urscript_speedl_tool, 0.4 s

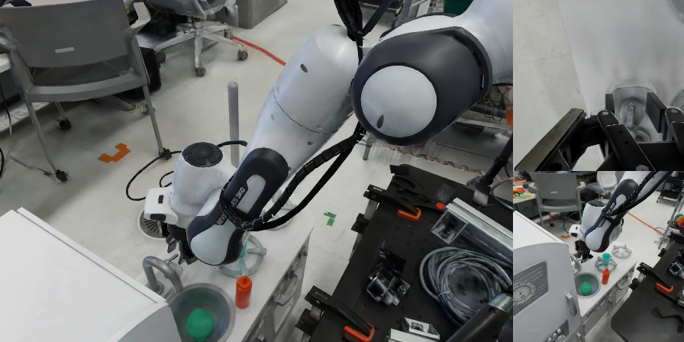R -189 746 508, -27 96 5, 73 24 -64, 36. Camera 808, 0 68 73, 100 0 0

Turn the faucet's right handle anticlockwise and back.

speedl(in_tool([0.001, -0.006, 0.001, 0.01, 0.00, -0.31]), a=5)
rq_move(217)
